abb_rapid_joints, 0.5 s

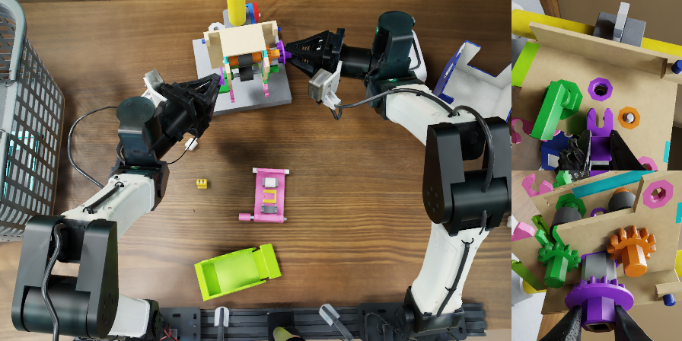R joints 7 124 77 28 -67 -94, 494 -37 181, 26 96 -12, 24 5 97, 23. L joints -7 95 38 44 31 -95, 430 113 189, 78 -60 -17, 25 4 97, 11. Camera 44 41 903, 29 0 -96, -2 -100 0
T_ROB_R: MoveAbsJ [6.8,123.9,77.5,28.4,-67.4,-94.1], vmax, fine, tool0;
T_ROB_R: g_MoveTo 22.6;
T_ROB_L: MoveAbsJ [-6.7,95.2,38.0,44.5,30.7,-94.8], vmax, fine, tool0;
T_ROB_L: g_MoveTo 11.2;

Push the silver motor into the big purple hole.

T_ROB_R: MoveAbsJ [7.7,124.1,77.2,29.6,-66.4,-92.9], vmax, fine, tool0;
T_ROB_R: g_MoveTo 0.0;
T_ROB_L: g_MoveTo 0.0;
